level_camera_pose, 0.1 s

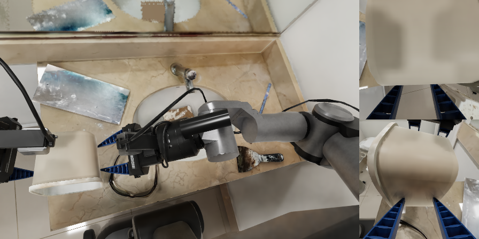R -18 566 78, -82 54 -18, -23 -2 97, 52. L -161 556 62, 47 88 -8, 8 -14 -99, 47. Camera 718, 28 91 31, 96 -29 0
R496642270418554482477498597052 L460639266547588492508486401047

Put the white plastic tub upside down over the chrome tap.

R499637274416553487479489597051 L466636271549587498505495400048
